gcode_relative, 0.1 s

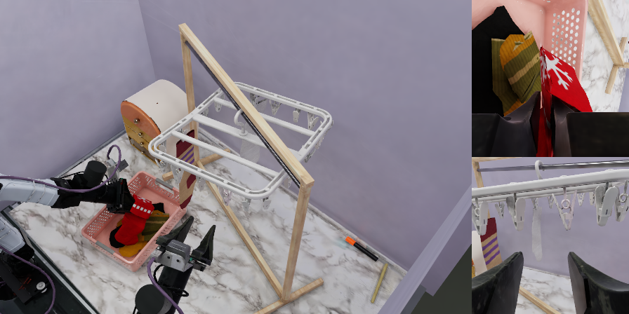R 286 -199 468, 86 30 41, 33 -95 0, 49. L 346 163 103, 73 -41 -55, 18 -66 73, 12. Camera -86 -638 1371, 48 43 -76, 67 -74 0

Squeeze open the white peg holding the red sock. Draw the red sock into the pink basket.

T1 G91 G1 X0.0 Y0.0 Z0.0 A0.0 B0.0 C0.0 S49.6
T2 G91 G1 X0.6 Y0.6 Z-2.9 A-0.2 B0.3 C0.1 S0.0
